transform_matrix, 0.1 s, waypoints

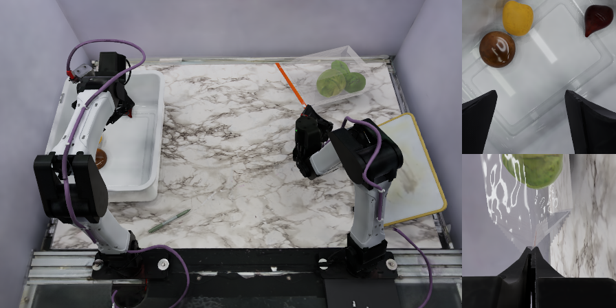R 463 -221 92, 88 -43 -19, -19 6 -98, 2. L 371 377 187, 38 54 -75, 80 -61 -3, 76. Camera -195 16 970, 50 2 -87, 0 -100 -2
right matrix: -0.437 -0.190 0.879 0.463 -0.899 0.055 -0.435 -0.221 0.034 -0.980 -0.195 0.092; gripper: 0.002
left matrix: 0.472 0.795 0.380 0.371 0.587 -0.606 0.537 0.377 0.657 -0.030 -0.753 0.187; gripper: 0.076

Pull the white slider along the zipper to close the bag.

right matrix: -0.501 -0.221 0.837 0.464 -0.860 0.015 -0.511 -0.235 0.100 -0.975 -0.197 0.089; gripper: 0.000
left matrix: 0.514 0.785 0.346 0.384 0.530 -0.608 0.591 0.421 0.674 -0.120 -0.728 0.133
